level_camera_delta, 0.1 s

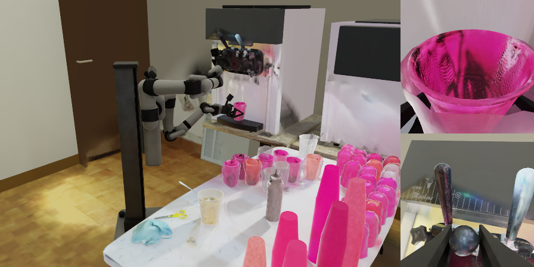R 145 261 2126, 26 -63 74, 86 -19 -47, 28. L 266 673 2269, 96 18 22, 22 0 -98, 81. Base. Camera 824, 0 34 94, 100 0 0

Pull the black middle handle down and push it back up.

R501489501492500506494 L500500500500500500501 B500500500
